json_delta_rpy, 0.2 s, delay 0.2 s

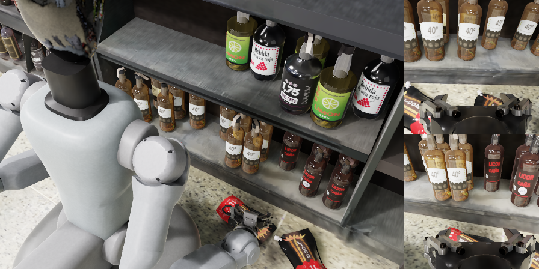R 303 -339 252, 80 21 -56, 24 -97 -2, 97. L 310 225 233, 77 -10 -63, -4 -99 11, 97. Camera -429 -575 1427, 58 35 -73, 52 -86 0

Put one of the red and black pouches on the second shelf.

{"left": {"position": {"x": 11.4, "y": 25.4, "z": -24.5}, "rotation": {"roll": -6.0, "pitch": 7.8, "yaw": 7.5}}}
